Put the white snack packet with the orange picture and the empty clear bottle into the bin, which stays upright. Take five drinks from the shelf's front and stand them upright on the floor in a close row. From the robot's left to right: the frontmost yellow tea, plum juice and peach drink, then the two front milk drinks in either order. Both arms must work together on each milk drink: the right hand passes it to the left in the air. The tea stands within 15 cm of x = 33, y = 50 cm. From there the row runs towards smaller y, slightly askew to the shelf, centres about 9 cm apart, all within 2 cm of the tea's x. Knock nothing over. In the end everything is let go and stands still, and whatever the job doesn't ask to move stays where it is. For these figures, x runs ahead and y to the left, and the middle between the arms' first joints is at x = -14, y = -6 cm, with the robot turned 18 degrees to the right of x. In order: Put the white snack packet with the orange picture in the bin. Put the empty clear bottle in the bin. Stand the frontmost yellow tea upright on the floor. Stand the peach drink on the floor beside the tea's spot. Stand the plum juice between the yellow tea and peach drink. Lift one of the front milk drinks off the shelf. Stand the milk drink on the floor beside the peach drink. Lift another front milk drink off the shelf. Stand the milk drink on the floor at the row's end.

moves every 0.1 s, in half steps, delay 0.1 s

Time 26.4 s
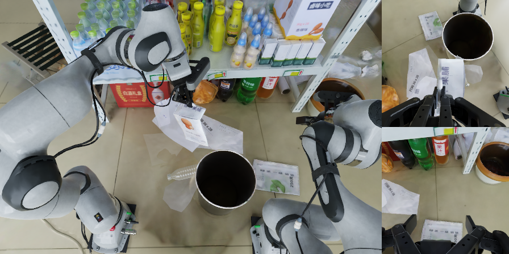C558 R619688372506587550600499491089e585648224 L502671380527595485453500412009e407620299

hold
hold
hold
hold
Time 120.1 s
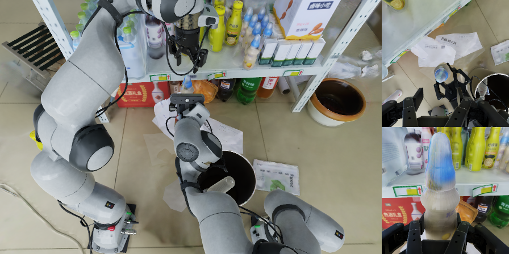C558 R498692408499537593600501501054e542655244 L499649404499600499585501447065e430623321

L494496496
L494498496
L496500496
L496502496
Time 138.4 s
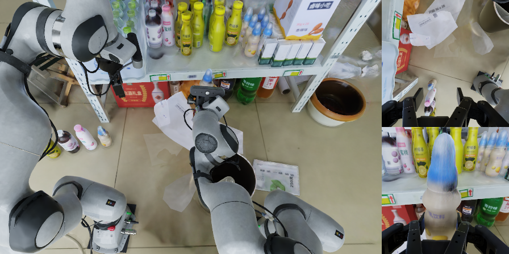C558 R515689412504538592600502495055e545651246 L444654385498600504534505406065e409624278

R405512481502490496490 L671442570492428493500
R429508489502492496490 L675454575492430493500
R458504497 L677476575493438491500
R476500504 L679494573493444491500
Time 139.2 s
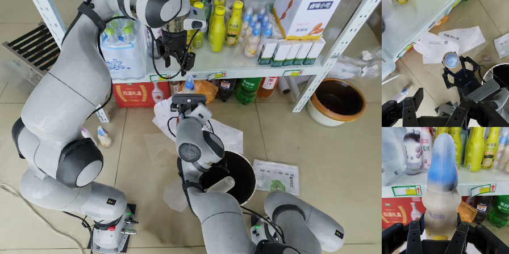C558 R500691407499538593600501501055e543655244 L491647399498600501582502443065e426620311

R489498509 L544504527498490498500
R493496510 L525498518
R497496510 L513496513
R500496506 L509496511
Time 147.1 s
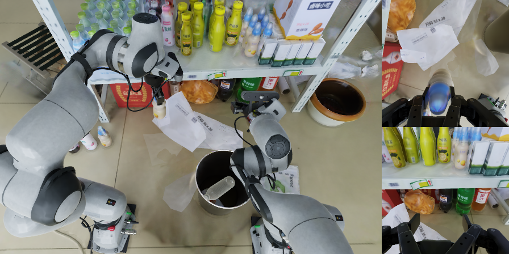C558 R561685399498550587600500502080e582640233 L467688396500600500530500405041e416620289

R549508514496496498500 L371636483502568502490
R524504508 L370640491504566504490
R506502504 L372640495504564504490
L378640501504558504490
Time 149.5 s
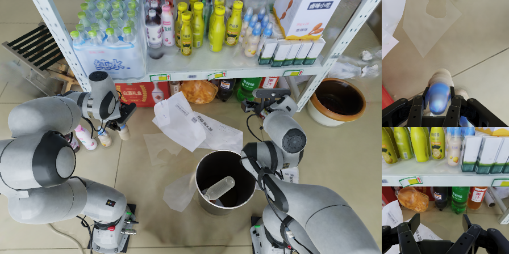C558 R569687401496552585600500504080e587637236 L416748403500600500454500411041e408620301

L500498496
hold
L502498498
L502498498
L502498498
L502498498
L502498498
L502498498
L502498498
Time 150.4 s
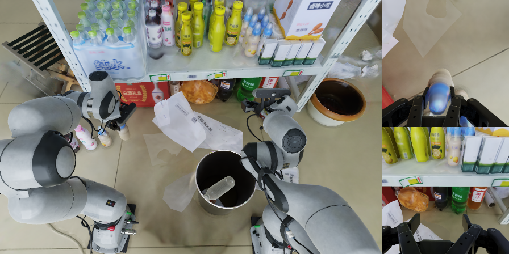C558 R569687401496552585600500504080e587637236 L416748403500600500455500411041e408620301

L502498498
L502498498
L502498498
L496506500
L490514501
L479528507
L469542512
L467550516
L467556518
L475554516
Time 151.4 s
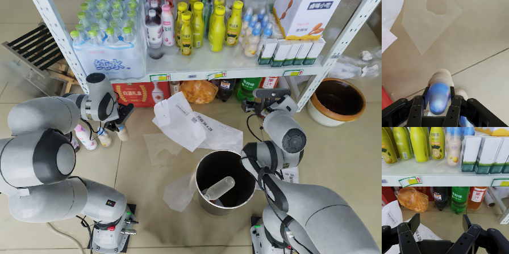C558 R569687401497552585600500504080e587637236 L413750403501600501456501410041e408620302

L483550513
L489544511
L493538510
L493530510
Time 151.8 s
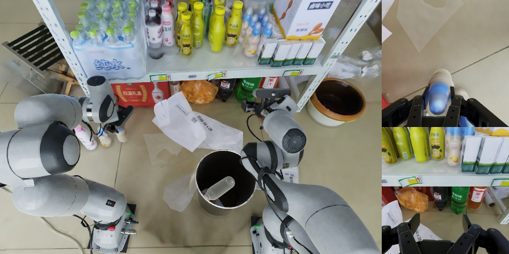C558 R569687401497552585600500504080e587637236 L411755404500600500456500410041e409620307

L495524508
L495520508
L495518508
L495516508
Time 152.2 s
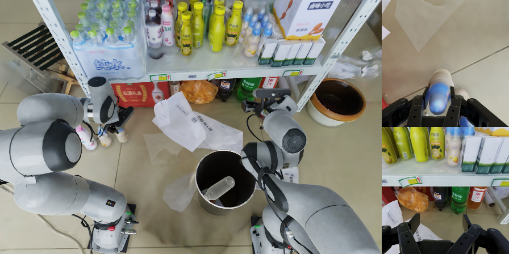C558 R569687401497552585600500504080e587637236 L411756404499600500456500410041e410620308

L495516508
L498516506
L498514504
L500508502
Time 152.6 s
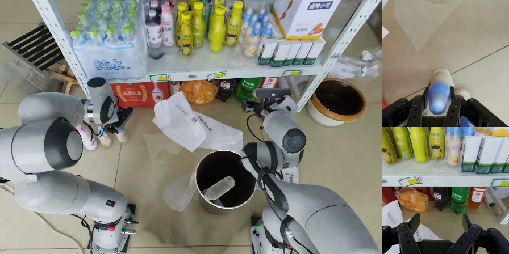C558 R569687401497552585600500504080e587637236 L410758404500600500455500411041e410620309

hold
hold
hold
L500498502500500500525
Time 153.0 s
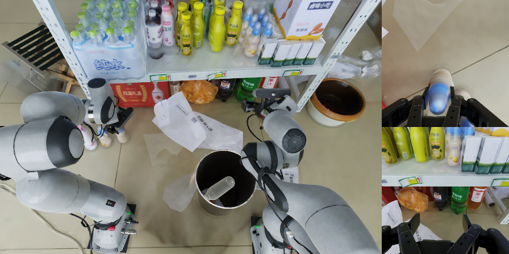C558 R569687401497552585600500504080e587637236 L410759404500600500455500411041e410620311

L500498502500500500525
L500500502500500500525
L500500502500500500518
L500486498500500502505
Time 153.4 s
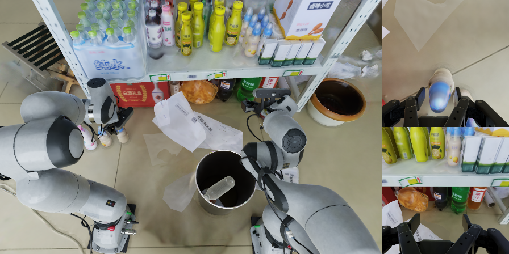C558 R569687401497552585600500504080e587637236 L410758405501600501455501411063e410620311

L500470496
L500436494
L501404488
L496360474
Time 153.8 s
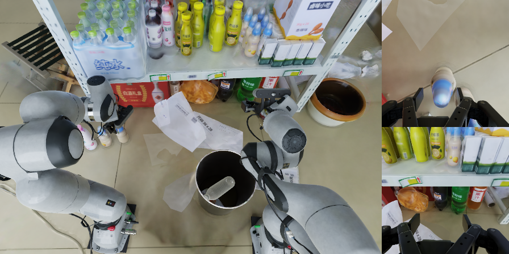C558 R569687401497552585600500504080e587637236 L411756406501600500454500411065e410620309

L487330459
L467318423
L451320394504498504500
L441336375506496506500
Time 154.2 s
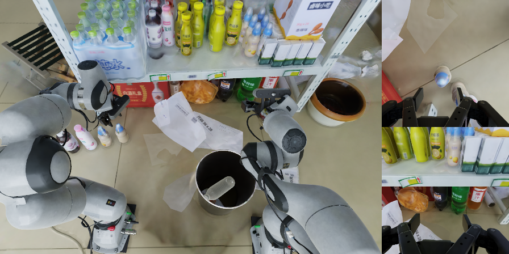C558 R569687401497552585600500504080e587637236 L410734403503600498453499412065e406621293

L437350369506496506500
L442376382506498506500
L447400396505498508500
L456430421505498510500
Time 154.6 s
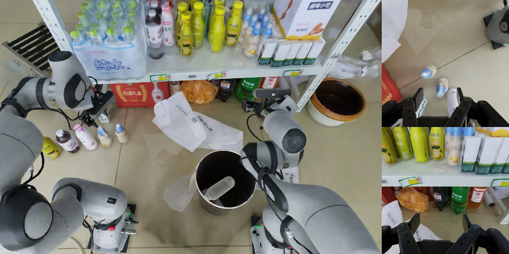C558 R569687401497552585600500504080e587637236 L404712387505600499454501411065e402628269

L462450441503498512500
L471472462501500512500
L474486476499500512500
L475494482499498512500
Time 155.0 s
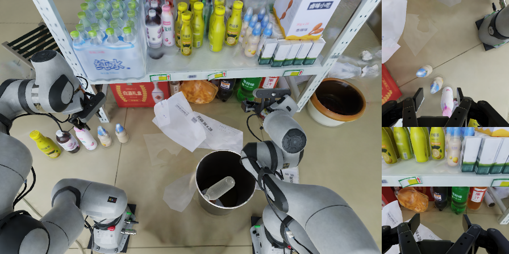C558 R569687401497552585600500504080e587637236 L402704380506600501454503411065e401633260

L475496484499498512500
L475496486499498512500
L475496486499498512500
L481496487501498510500
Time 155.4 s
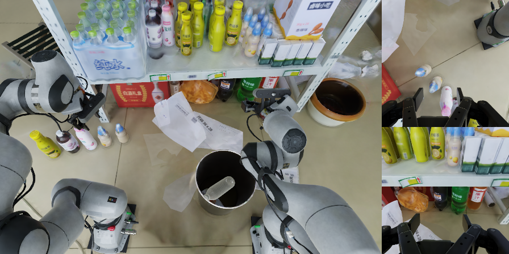C558 R569687401497552585600500504080e587637236 L401704379504600500454502411065e401633259

L489496489502496506500
L495496492
L500498494
L502502498
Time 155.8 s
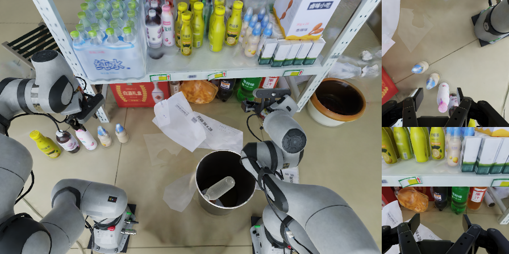C558 R569687401497552585600500504080e587637236 L398703378500600500454500411065e402634258

L504506498
L504506500
L504506500
L502504502
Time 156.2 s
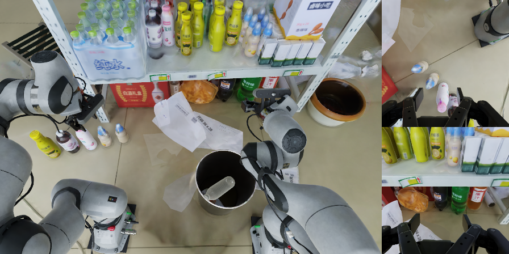C558 R569687401497552585600500504080e587637236 L398703377500600500455500411065e402634258

L502502504
L502500504
L502500504
L502500504
hold
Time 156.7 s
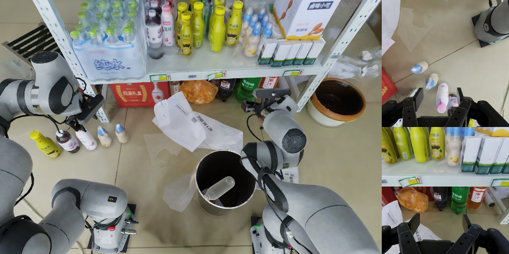C558 R569687401497552585600500504080e587637236 L398703377500600500455500411065e402634258

hold
hold
hold
hold
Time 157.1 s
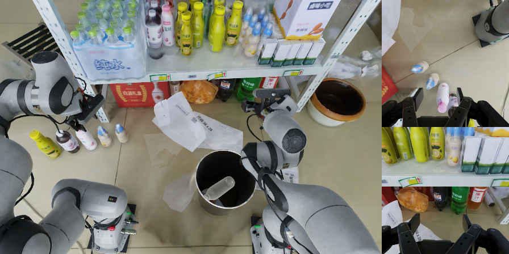C558 R569687401497552585600500504080e587637236 L398703378500600501455501411065e402634258

hold
hold
hold
hold
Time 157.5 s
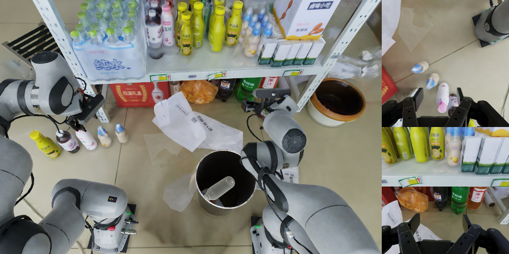C558 R569687401497552585600500504080e587637236 L398703378500600501455501411065e402634258

hold
hold
hold
hold
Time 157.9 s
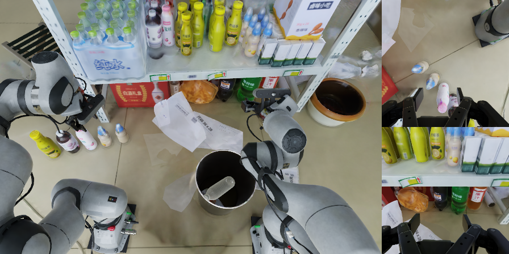C558 R569687401497552585600500504080e587637236 L399703378500600501455501411065e402634258

hold
hold
hold
hold
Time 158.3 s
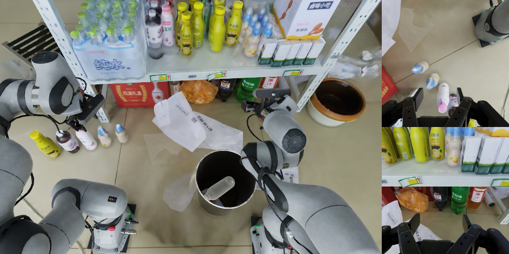C558 R569687401497552585600500504080e587637236 L399703378500600501455501411065e401634258

done
